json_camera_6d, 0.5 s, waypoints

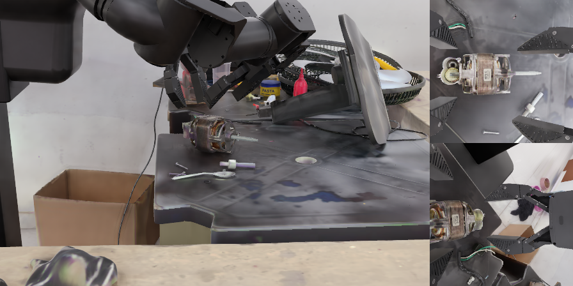R 11 -94 1344, -55 52 65, 65 -22 73, 96. L -56 -96 1417, 26 96 9, -59 23 -77, 72. Camera 428, 0 -95 -30
{"right": {"position": [0.011, -0.094, 1.344], "rotation": [-0.526, -0.823, 0.215, 0.648, -0.223, 0.728], "gripper": 0.096}, "left": {"position": [-0.056, -0.096, 1.417], "rotation": [0.764, -0.144, -0.628, -0.592, 0.231, -0.772], "gripper": 0.072}}

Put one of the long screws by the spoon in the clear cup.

{"right": {"position": [0.012, -0.097, 1.281], "rotation": [-0.414, -0.853, 0.317, 0.798, -0.173, 0.577], "gripper": 0.096}, "left": {"position": [-0.068, -0.110, 1.375], "rotation": [0.706, -0.231, -0.670, -0.631, 0.225, -0.742], "gripper": 0.060}}
